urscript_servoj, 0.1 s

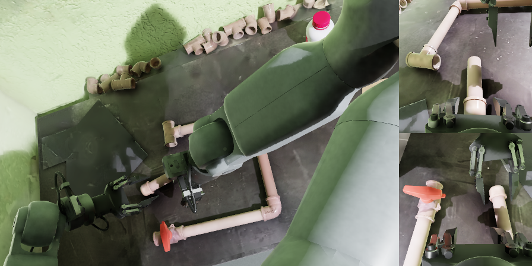R joints 29 45 -110 116 49 -16 -6, 306 -35 69, 5 50 -86, 99 11 11, 53. L joints 71 -70 -19 -101 31 7 62, 358 53 20, 26 -67 -70, -96 -19 -18, 57. Camera 76 -244 847, 42 14 -90, -24 -94 -26
servoj([0.5125, 0.7805, -1.9135, 2.0209, 0.8603, -0.2803, -0.1004]) # right
rq_move(104) # right
servoj([1.2347, -1.2303, -0.3346, -1.7572, 0.5467, 0.1276, 1.0838]) # left
rq_move(92) # left

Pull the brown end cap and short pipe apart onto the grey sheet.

servoj([0.5193, 0.8663, -1.8814, 1.8970, 0.8603, -0.2373, -0.1961]) # right
rq_move(101) # right
servoj([1.2411, -1.2145, -0.3661, -1.7254, 0.4948, 0.0690, 1.0928]) # left
rq_move(91) # left
